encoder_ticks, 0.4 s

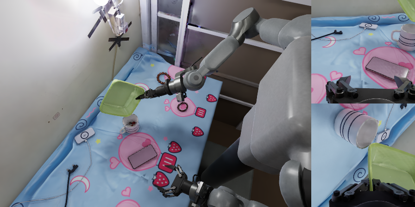R joints -20 37 -53 108 -59 -30 -26, 546 -86 172, 80 31 -51, 22 64 73, 8. L joints 111 -75 -31 -125 -8 19 0, 302 211 129, 82 -12 -57, -15 -99 0, 89. Camera 266 370 979, 19 -49 -85, -93 -37 1
1815,2471,1445,3275,1376,1712,1747,8,3314,1198,1691,626,1962,2266,2047,89

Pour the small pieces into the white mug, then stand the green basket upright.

1812,2438,1583,3274,1702,1768,1714,0,3314,1198,1691,626,1962,2266,2047,89
